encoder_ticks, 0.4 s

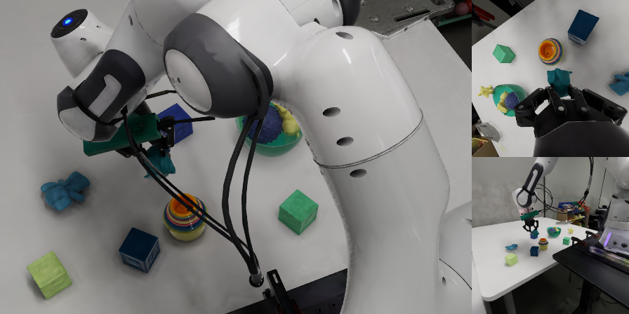R joints 20 43 2 -104 -15 130 52, 536 178 113, -19 -26 -95, 30 90 -30, 36. Camera -180 300 1135, 53 -21 -82, -37 -93 0
2278,2532,2066,860,1882,3529,2641,36

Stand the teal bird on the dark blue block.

2604,2421,1899,668,1637,3569,3222,0
